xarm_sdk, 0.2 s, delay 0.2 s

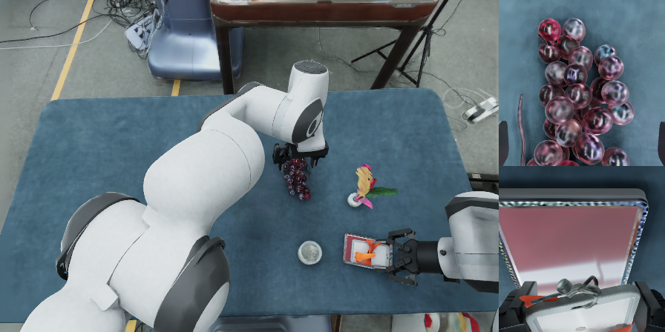R 323 -369 45, 10 63 -77, -98 17 1, 55. L 570 -157 73, -27 -4 -96, -15 99 0, 85. Camera 226 -27 851, 40 1 -91, 2 -100 -1
right.set_servo_cartesian([322.9, -369.1, 44.7, 179.4, 39.5, -100.5])
right.set_gripper_position(550)
left.set_servo_cartesian([569.9, -156.9, 72.9, -180.0, -15.7, -171.4])
left.set_gripper_position(849)

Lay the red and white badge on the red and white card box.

right.set_servo_cartesian([329.6, -373.4, 32.3, 179.8, 39.9, -100.6])
right.set_gripper_position(378)
left.set_servo_cartesian([569.9, -157.1, 72.9, -180.0, -15.7, -171.5])
